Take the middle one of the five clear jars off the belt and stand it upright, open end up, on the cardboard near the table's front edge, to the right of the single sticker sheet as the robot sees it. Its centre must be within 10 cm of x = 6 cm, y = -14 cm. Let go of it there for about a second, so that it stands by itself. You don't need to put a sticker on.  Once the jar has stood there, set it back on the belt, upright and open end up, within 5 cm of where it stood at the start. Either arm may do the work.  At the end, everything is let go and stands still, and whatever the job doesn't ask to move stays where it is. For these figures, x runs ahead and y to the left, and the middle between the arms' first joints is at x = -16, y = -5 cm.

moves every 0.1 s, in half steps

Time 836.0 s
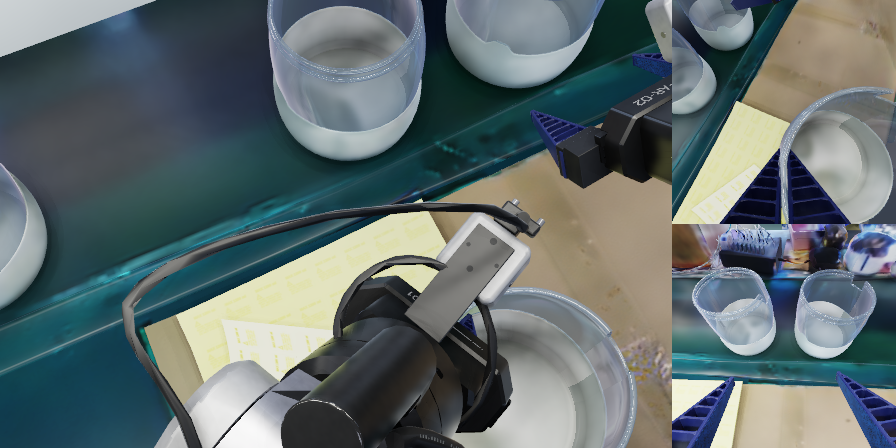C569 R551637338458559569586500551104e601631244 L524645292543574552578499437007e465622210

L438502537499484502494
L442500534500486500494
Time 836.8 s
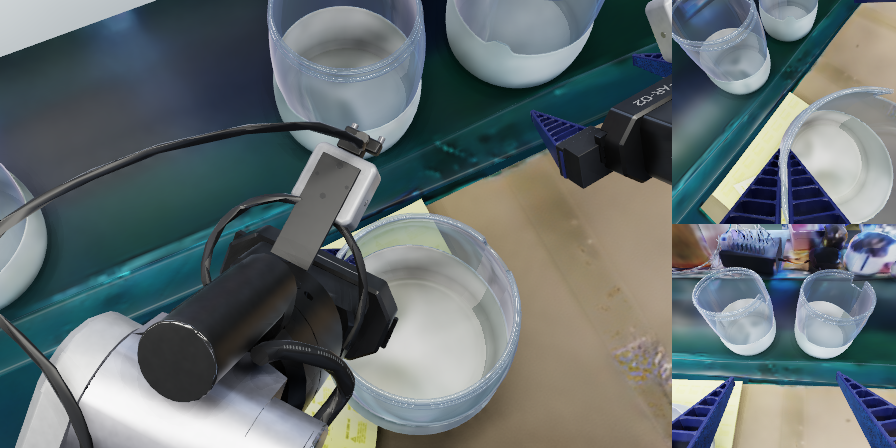C569 R551637338458559569586500551104e601631244 L503645303531575559589499455007e461620210

L428500535500476500494
L455500521500484500494
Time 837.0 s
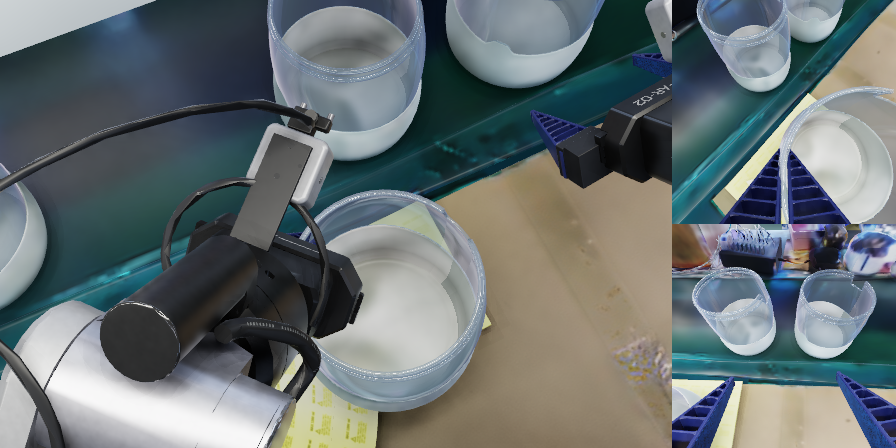C569 R551637338458559569586500551104e601631244 L496645307526574562593499463007e460620211

L455500521499484502494
L442500528500478500494
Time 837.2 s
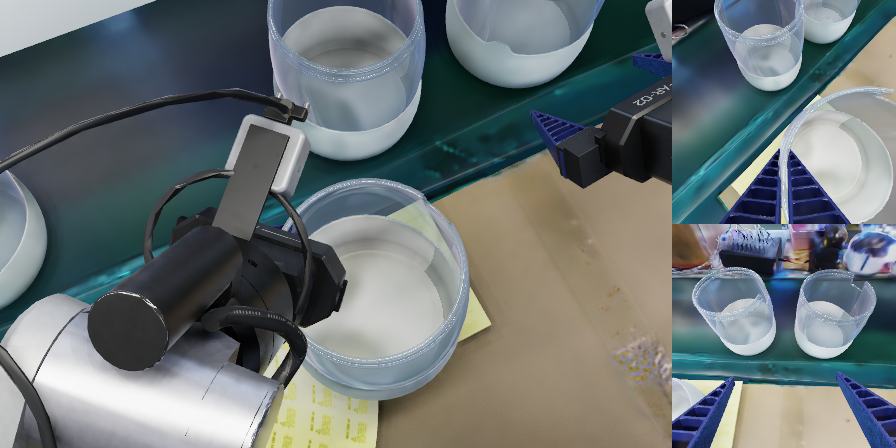C569 R551637338458559569586500551104e601631244 L490645310521575563595499470007e460619211

L431500534500474500494
L434502531500474500494
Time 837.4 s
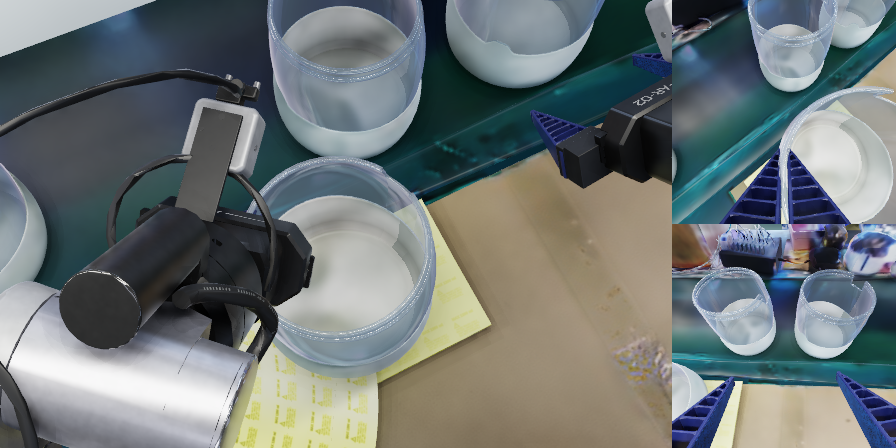C569 R551637338458559569586500551104e601631244 L483645313514575565598499479007e459618212

L434500533500474500494
L439500531500476500494
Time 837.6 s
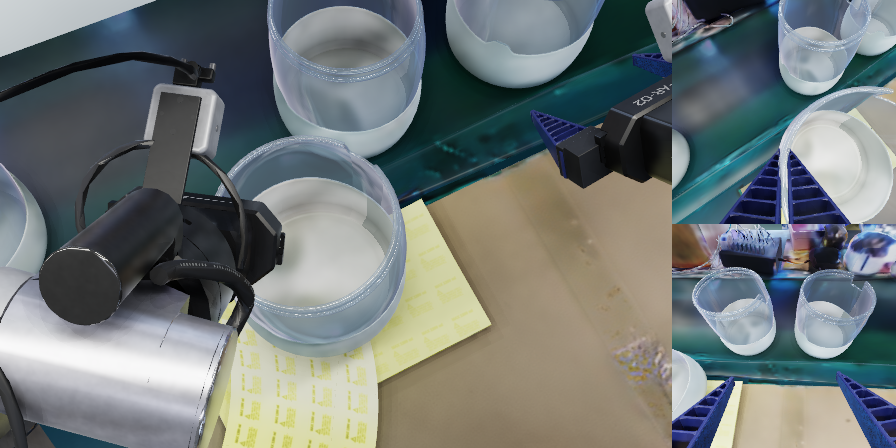C569 R551637338458559569586500551104e601631244 L478645315510575566599499486007e459618214

L438498533502476501494
L437500534500476500494
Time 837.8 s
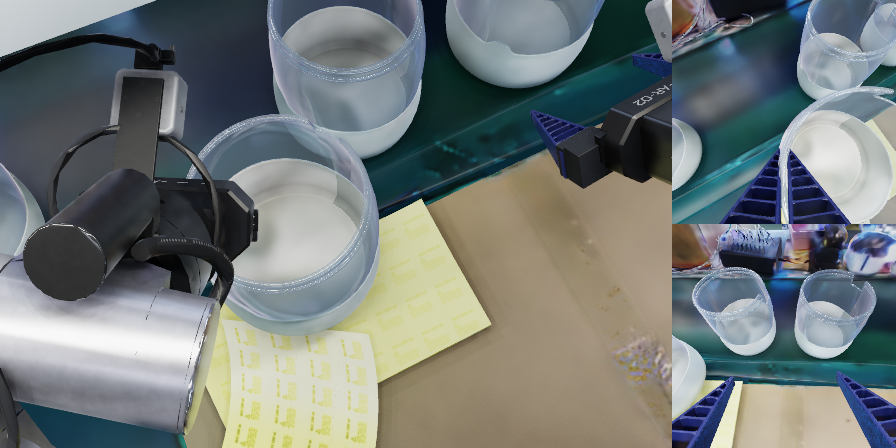C569 R551637338458559569586500551104e601631244 L470645319502575567600499497007e459617216

L436500536500476500494
L438500537500478500494
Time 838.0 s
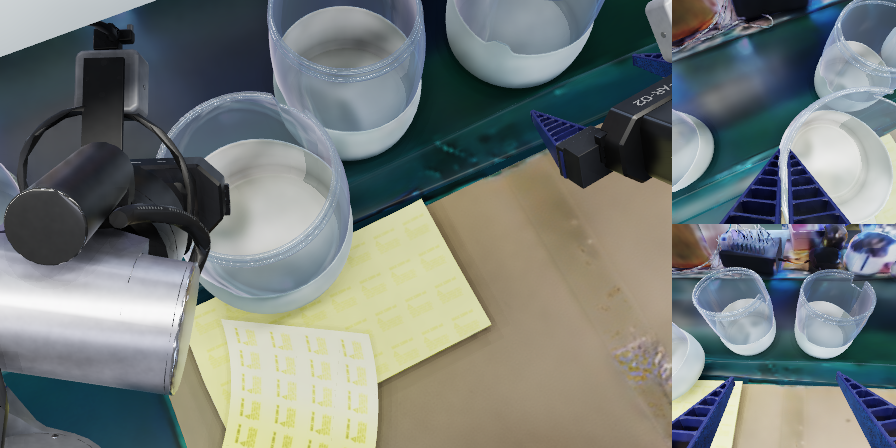C569 R551637338458559569586500551104e601631244 L465645322498575567600499504007e460616218

L439502540500478500494
L438502542500478500494e512484536
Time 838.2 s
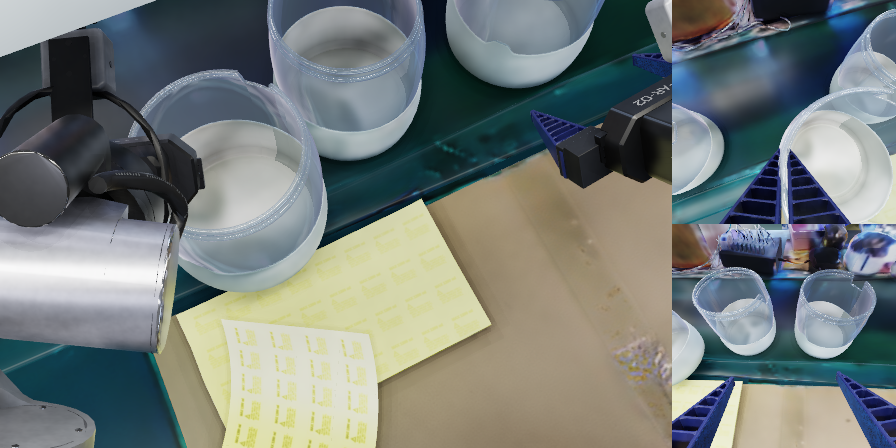C569 R551637338458559569586500551104e601631244 L457646327491575566599499514007e460614222

L461500526500486500494
L463510527500488500494
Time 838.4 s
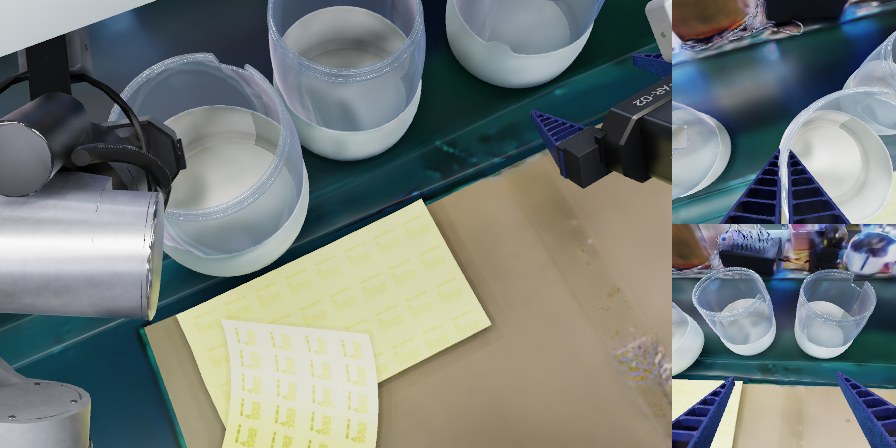C569 R551637338458559569586500551104e601631244 L453646330488574566598499519007e461613225

L453522538500486500494
L449524538499486502494
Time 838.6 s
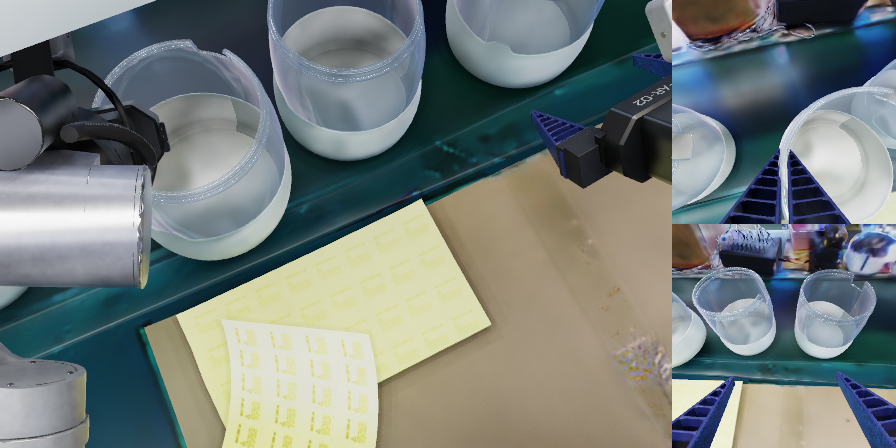C569 R551637338458559569586500551104e601631244 L448648334484574565597500524007e462611227

L466516526500490500494
L477520520
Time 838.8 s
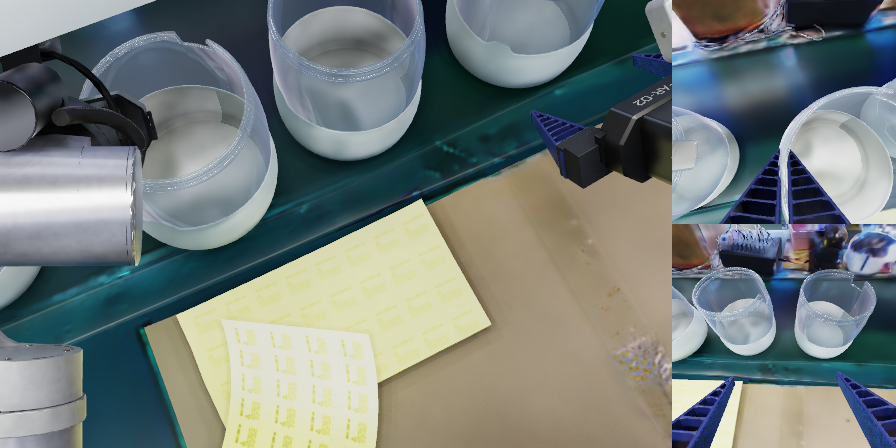C569 R551637338458559569586500551104e601631244 L445650337483574565596500527007e462610229

L481524517
L483526512497498501494
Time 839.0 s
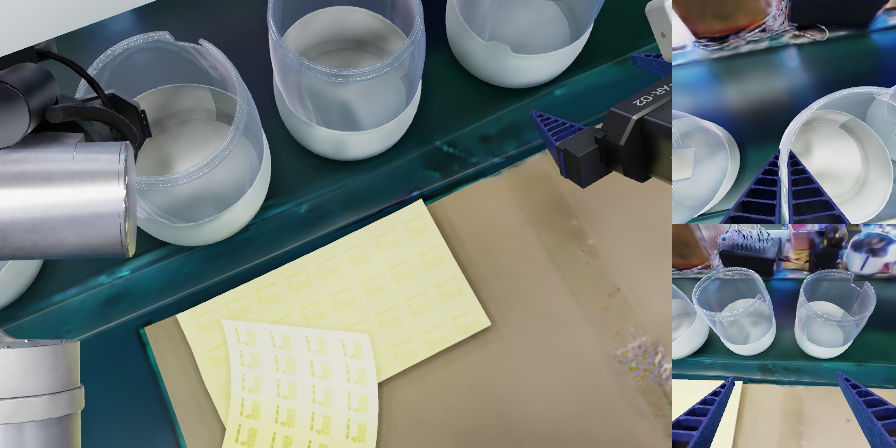C569 R551637338458559569586500551104e601631244 L444653338482575564596500527007e463609231

L486518511
L489514510
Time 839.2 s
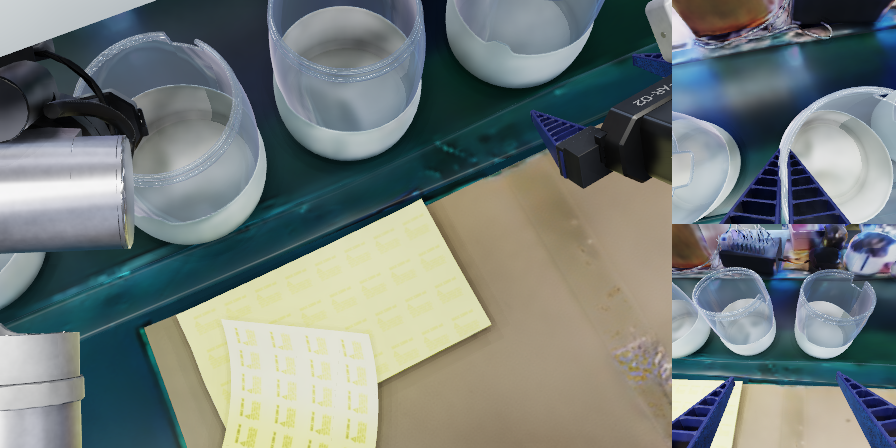C569 R551637338458559569586500551104e601631244 L442655339482575564596500528007e463608232

L492510507
L497510505
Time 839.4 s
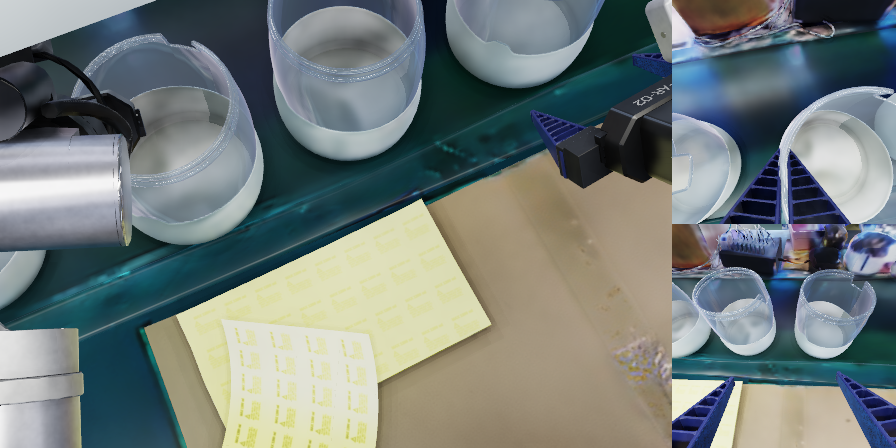C569 R551637338458559569586500551104e601631244 L442656340482575564596500528007e463608232

L498508504
L496510503
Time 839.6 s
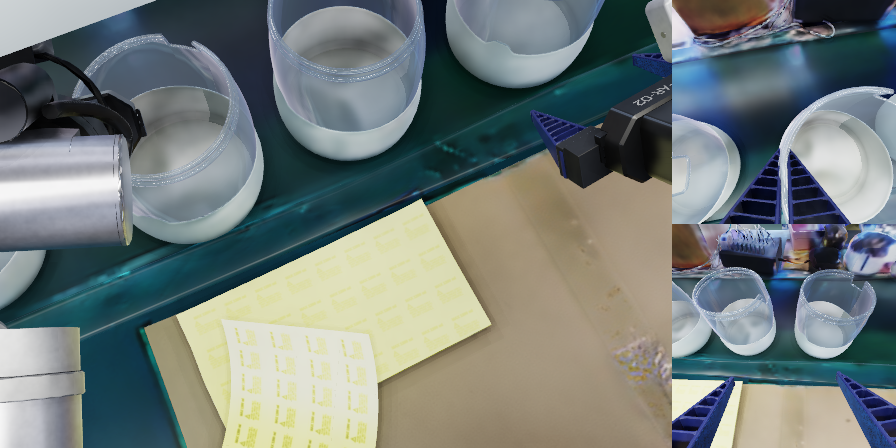C569 R551637338458559569586500551104e601631244 L441657340482575564596500528007e464608233

L496512503
L499510502e492494498
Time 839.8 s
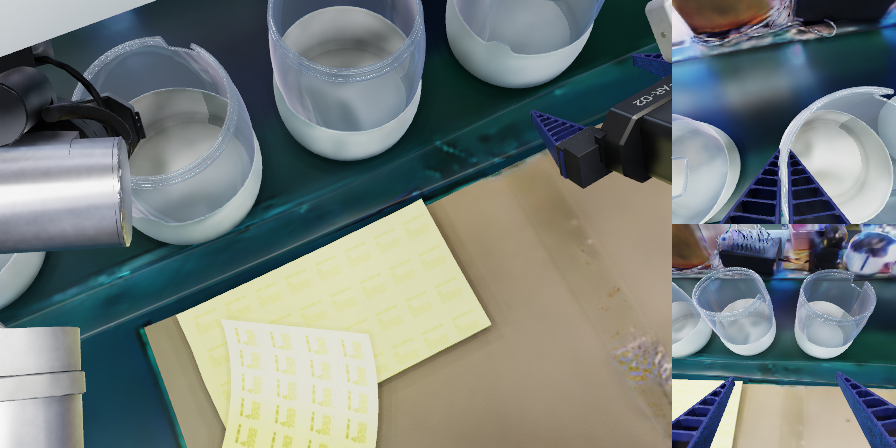C569 R551637338458559569586500551104e601631244 L441658340482575564596500528007e463607233

L501508503e490494498
L496504500
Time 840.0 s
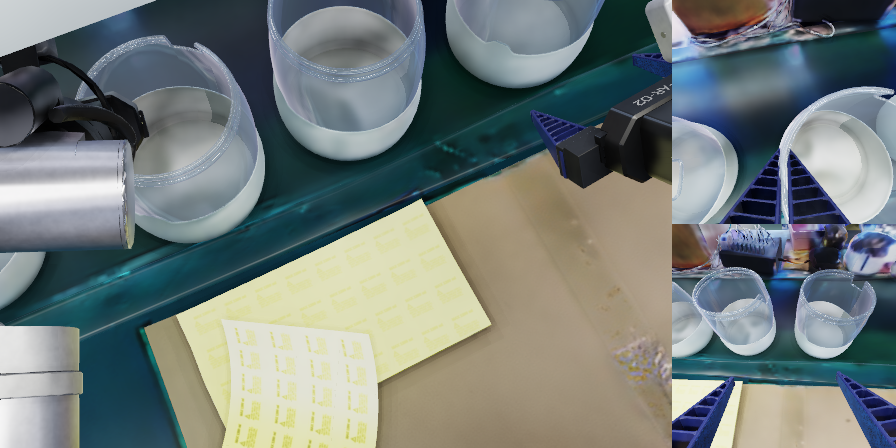C569 R551637338458559569586500551104e601631244 L442658341482574564596500527007e463607233

L497504496
L497504496
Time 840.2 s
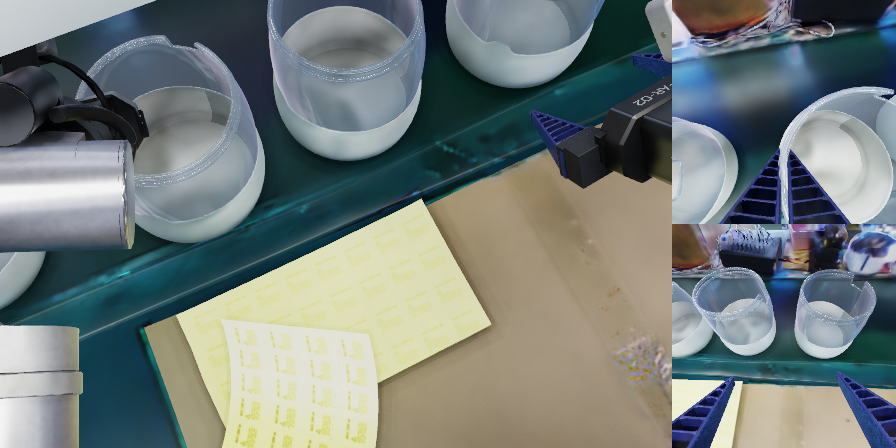C569 R551637338458559569586500551104e601631244 L442658341482574564596500527007e463607233

L497504496
L497504496
L497504496
L497504496
L497504496
L497504496
L497504496
L498502499
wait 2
L499502497500498500526
L499502497500498500526
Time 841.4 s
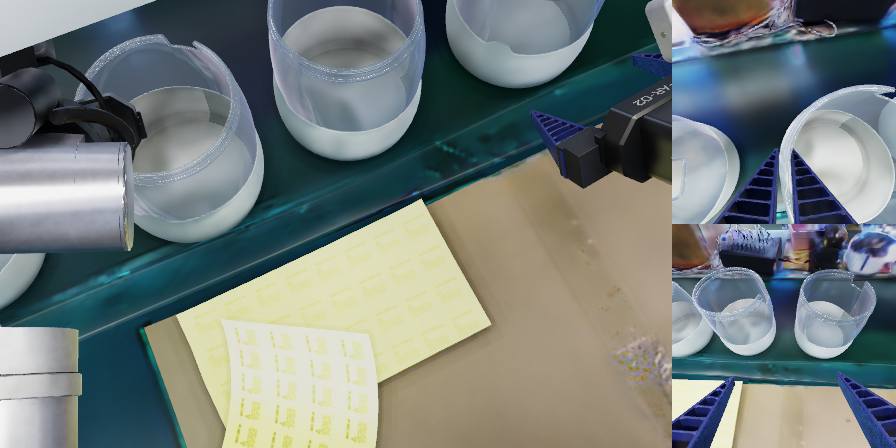C569 R551637338458559569586500551104e601631244 L441659340481575564596500528021e462607232

L502502501500500500519
L503498504
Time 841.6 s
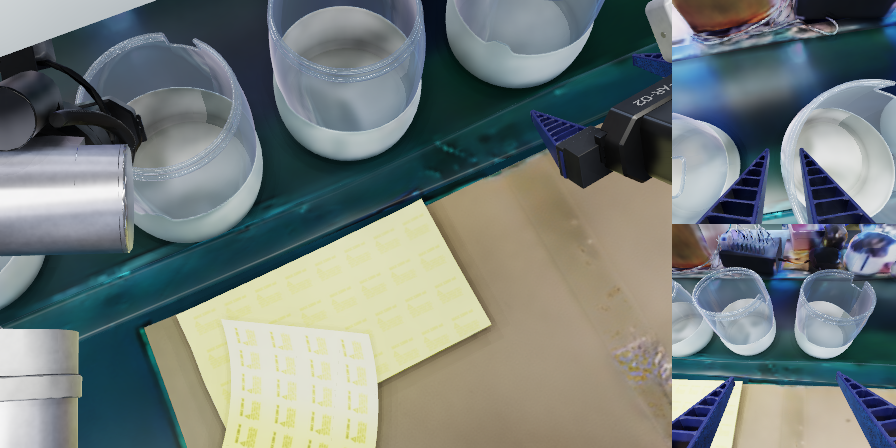C569 R551637338458559569586500551104e601631244 L441659340481575564596500528032e462607232

L503496504
L503496504
L503496504
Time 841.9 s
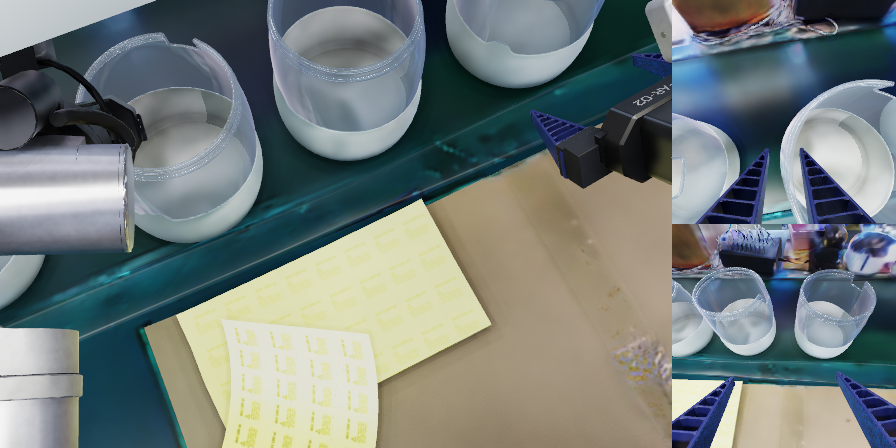C569 R551637338458559569586500551104e601631244 L441659340481575564596500528032e463607232

L503482499
L503466493
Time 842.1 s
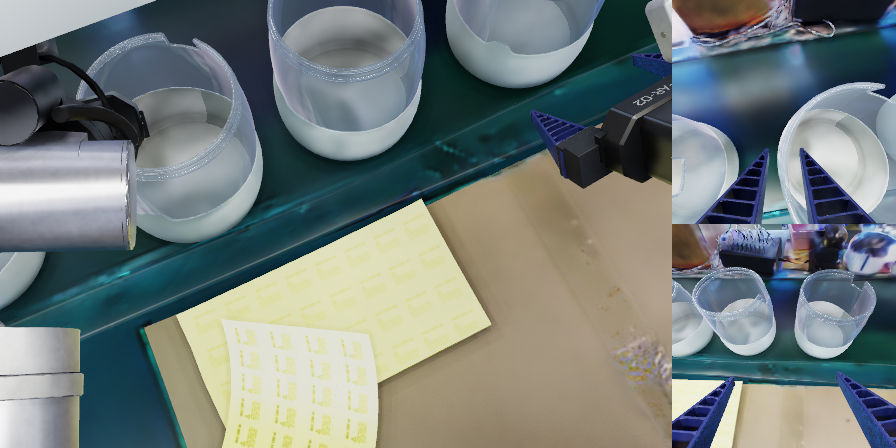C569 R551637338458559569586500551104e601631244 L442656340481575564596500528032e462607232

L502446481
L503436470
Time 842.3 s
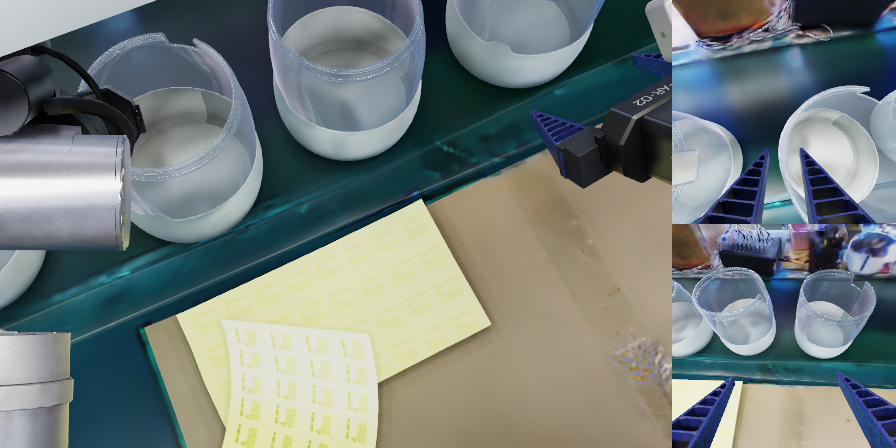C569 R551637338458559569586500551104e601631244 L443651338481575564596500528032e460607231

L508426460
L512426451
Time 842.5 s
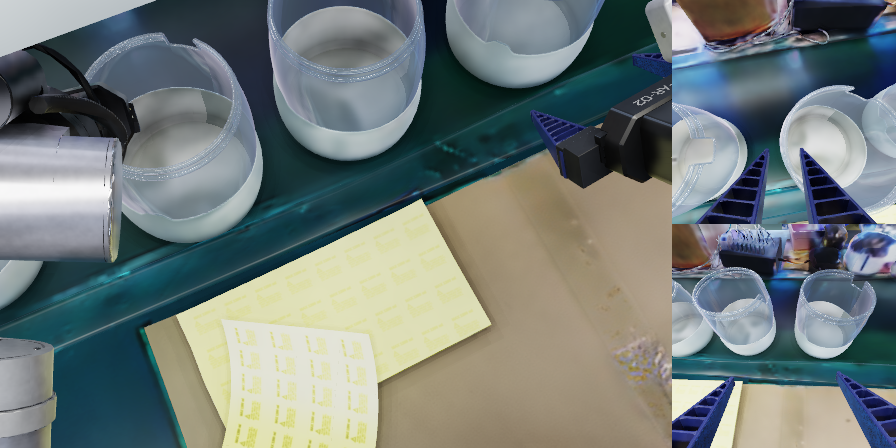C569 R551637338458559569586500551104e601631244 L444643333481575564596500528032e458607228

L514428442
L515432436
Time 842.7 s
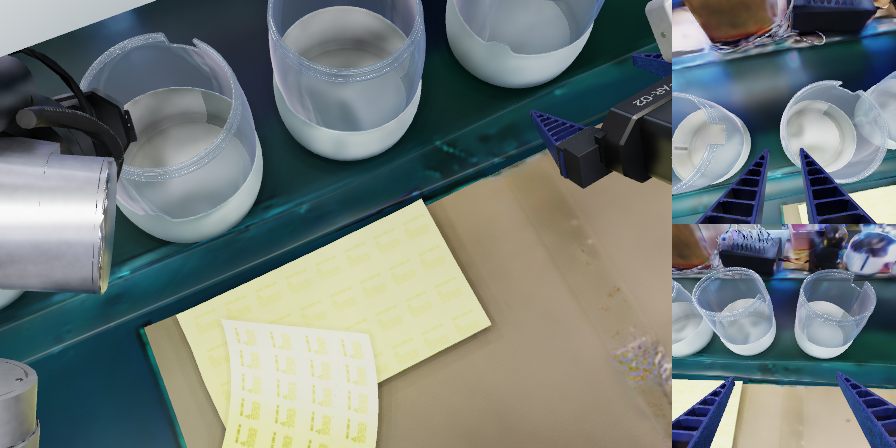C569 R551637338458559569586500551104e601631244 L446636327481575564596500528032e456608226

L507462461
L501490489
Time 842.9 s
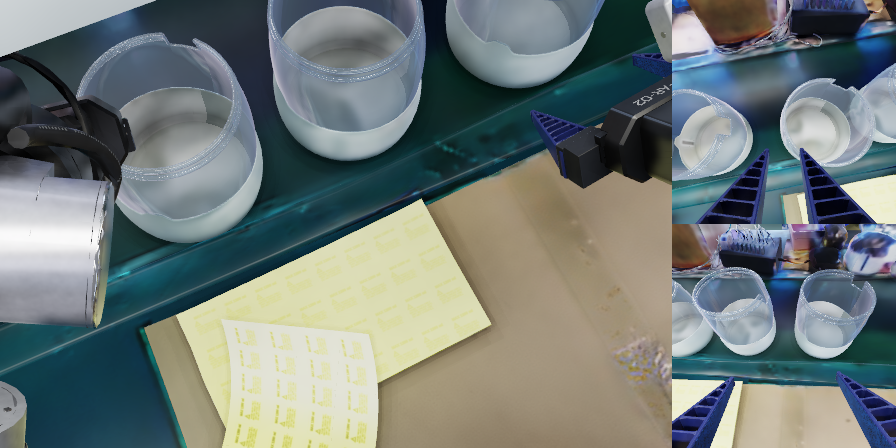C569 R551637338458559569586500551104e601631244 L447632324481574564596500528032e455608224

L497504496
L497502496
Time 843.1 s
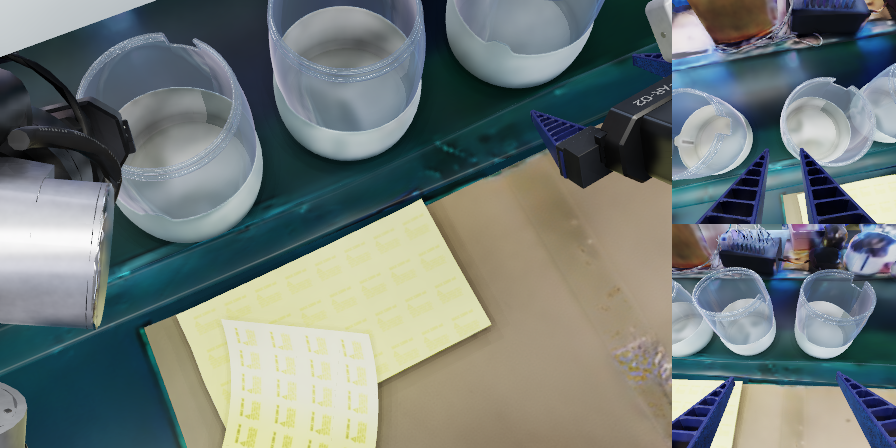C569 R551637338458559569586500551104e601631244 L447633324481574564596500528032e455608224

L497502496
L497502496
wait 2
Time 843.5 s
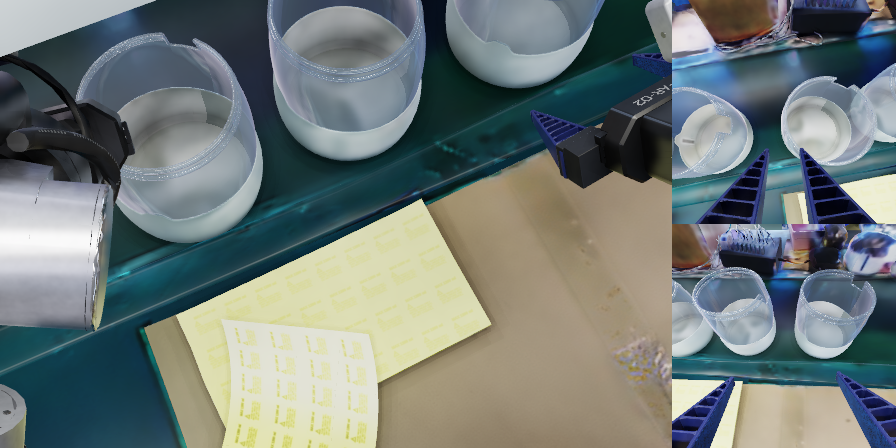C569 R551637338458559569586500551104e601631244 L446633324481574564596500528032e455608224

hold
hold
